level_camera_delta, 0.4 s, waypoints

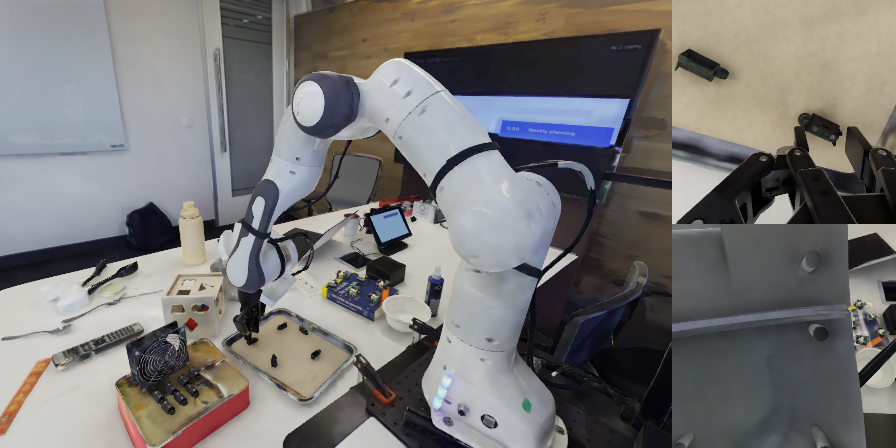R -204 625 765, 0 100 -1, -33 -1 -95, 33. Camera 664, 2 35 94, 100 -6 0

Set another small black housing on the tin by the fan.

R503492498501457499501
